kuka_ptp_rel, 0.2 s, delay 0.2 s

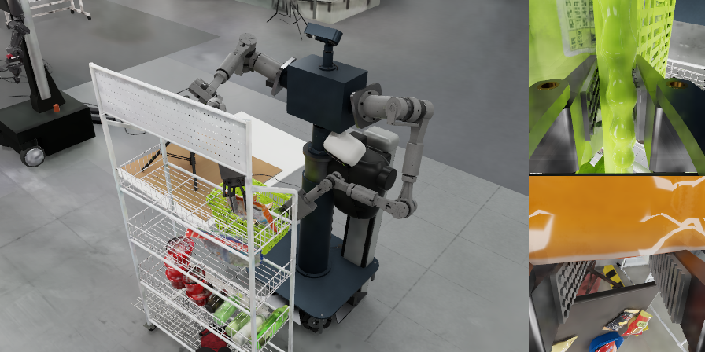R joints -9 97 69 -44 49 78 -148, 589 138 187, 26 48 -84, -28 87 41, 41. L joints 68 94 -24 -98 -17 54 85, 214 -4 -169, 10 -60 -80, -11 79 -61, 17. Camera 1488 1054 1192, -61 -55 -56, -67 74 0

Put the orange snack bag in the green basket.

R: PTP_REL {A1 1.26, A2 -0.39, A3 0.41, A4 0.17, A5 0.63, A6 3.11, A7 2.77}
R: GRIP(71.8)
L: PTP_REL {A1 0.00, A2 -0.01, A3 0.08, A4 0.06, A5 0.08, A6 -0.06, A7 -0.07}
L: GRIP(0.0)
